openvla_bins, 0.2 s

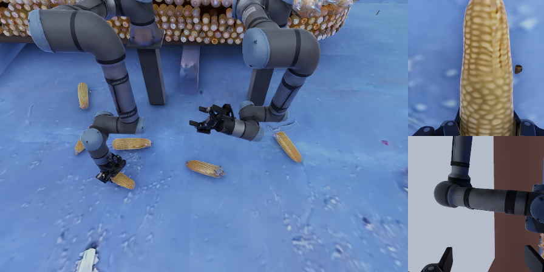R -40 -81 922, -89 -24 -38, -44 56 70, 88. L -435 196 1141, -1 61 79, -51 68 -53, 56. Camera 1047, 1 -61 -79

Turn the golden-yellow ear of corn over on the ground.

128 128 128 128 128 128 255 128 128 128 128 128 128 43
